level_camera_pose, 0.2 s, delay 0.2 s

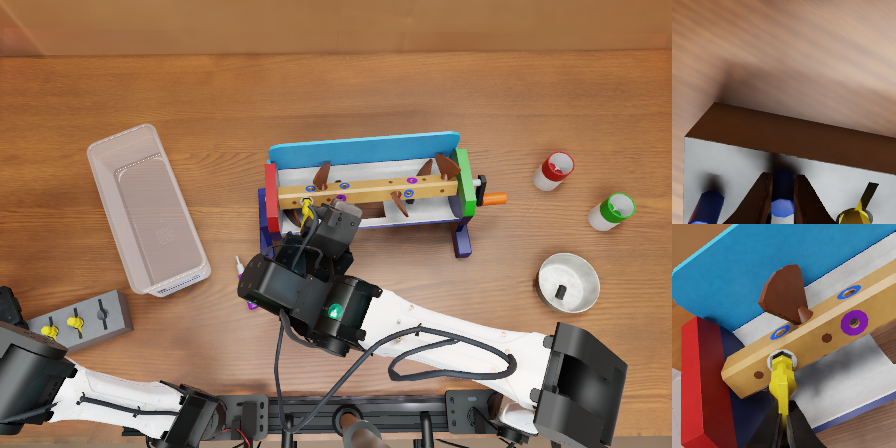R -37 705 250, -8 53 85, 88 44 -19, 3. L -545 852 113, 1 100 0, 85 -1 53, 11. Camera 917, 1 94 33, 100 -1 0
R491676312492553585588544481003 L364713278501600500585499553011

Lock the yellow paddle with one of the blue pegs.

R491677313492553585588544481000 L364713278501600500585499553000
